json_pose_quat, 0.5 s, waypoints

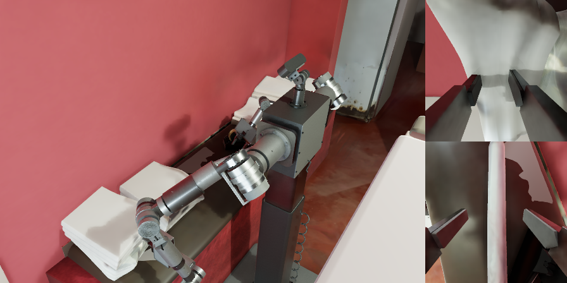R 444 -282 123, 30 45 -84, 94 -30 18, 73. L 372 563 175, 100 -2 1, 1 0 -100, 30. Camera -504 1268 1400, 49 -67 -56, -81 -59 0
{"right": {"position": [0.444, -0.282, 0.123], "rotation": [0.089, -0.761, -0.586, -0.265], "gripper": 0.073}, "left": {"position": [0.372, 0.563, 0.175], "rotation": [0.500, -0.492, 0.502, -0.506], "gripper": 0.030}}

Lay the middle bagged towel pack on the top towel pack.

{"right": {"position": [0.445, -0.301, 0.115], "rotation": [0.086, -0.763, -0.584, -0.263], "gripper": 0.074}, "left": {"rotation": [0.498, -0.494, 0.500, -0.508], "gripper": 0.000}}
